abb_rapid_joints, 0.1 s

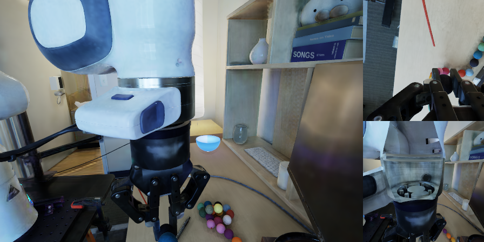R joints -28 -5 6 -141 -1 136 53, 433 -178 232, -2 -1 -100, 97 26 -3, 20. Camera 452 -386 456, 5 96 -28, 100 -6 -3
MoveAbsJ [-28.2,-4.5,6.2,-140.9,-1.5,136.5,52.8], vmax, fine, tool0;
g_MoveTo 20.1;

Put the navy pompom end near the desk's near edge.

MoveAbsJ [-28.7,-7.5,5.2,-149.8,0.1,143.4,50.8], vmax, fine, tool0;
g_MoveTo 0.0;
